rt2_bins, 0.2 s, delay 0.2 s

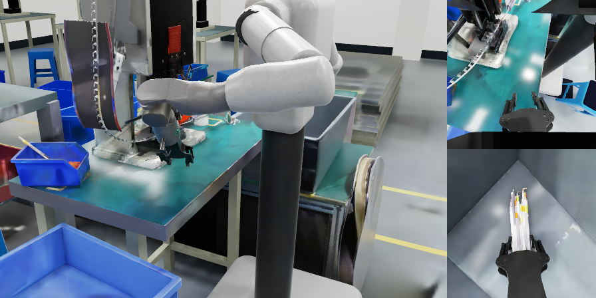R 184 -506 24, 32 32 -89, 72 -70 1, 48. L 172 315 347, 20 -61 -77, -95 -32 1, 43. Camera -394 1215 818, 40 -83 -38, -90 -44 1

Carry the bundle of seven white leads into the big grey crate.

0 127 128 127 129 129 128 0 128 128 128 128 128 128 102
